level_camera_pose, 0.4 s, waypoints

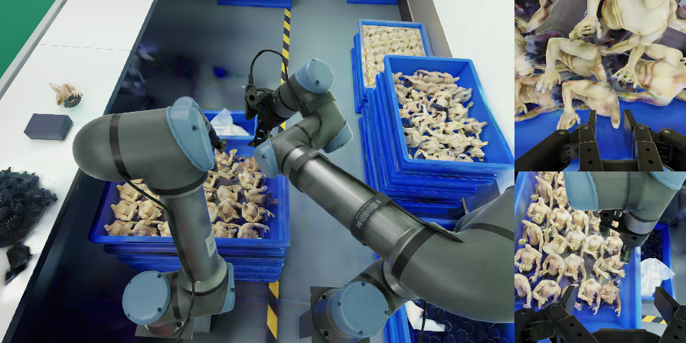R -19 730 554, -48 86 18, -4 -23 97, 87. L -156 1011 674, 20 97 15, -95 15 28, 33. Camera 1600, 0 87 50, 100 0 0
R495682388452586518496477597087 L461753419520597515405515528033

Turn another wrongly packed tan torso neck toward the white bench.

R495682389452586518496478597087 L459734417520597516405515528076
